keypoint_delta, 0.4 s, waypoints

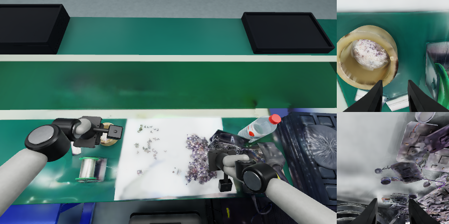R 204 653 113, -4 92 40, -100 0 -10, 32. L -247 565 155, 0 100 0, -5 0 -100, 26. Camera 666, 2 90 43, 100 -2 0

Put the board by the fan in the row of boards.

R501503499494501499503500500 L500500500500500505500500496
